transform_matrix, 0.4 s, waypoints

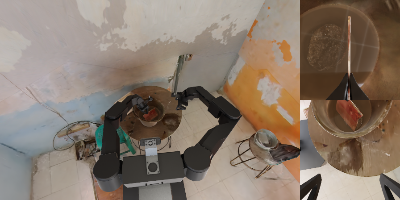R 493 -238 261, 8 45 -89, 99 -16 0, 89. L 524 -4 124, -28 -38 -88, -78 -45 44, 2. Camera -164 7 1325, 56 -3 -83, -10 -99 -3
right matrix: 0.144 0.986 0.080 0.493 0.876 -0.164 0.454 -0.238 0.461 0.005 -0.887 0.261; gripper: 0.089
left matrix: 0.562 -0.780 -0.276 0.524 -0.810 -0.449 -0.378 -0.004 0.171 0.436 -0.884 0.124; gripper: 0.002

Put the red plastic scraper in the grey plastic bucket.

right matrix: 0.143 0.987 0.080 0.493 0.876 -0.164 0.454 -0.238 0.461 0.005 -0.888 0.260; gripper: 0.090
left matrix: 0.562 -0.781 -0.270 0.523 -0.810 -0.456 -0.369 -0.004 0.165 0.426 -0.889 0.109; gripper: 0.000
